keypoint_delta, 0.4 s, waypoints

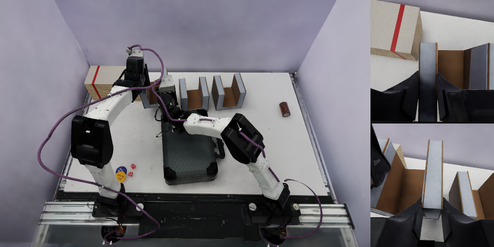R -99 763 659, -14 10 99, 99 -2 14, 27. L -208 746 707, -7 53 85, 99 -4 12, 28. Camera 949, -2 84 54, 100 2 0

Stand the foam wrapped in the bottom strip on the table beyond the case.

R496543514506534495493536493 L501553525497524482516523486
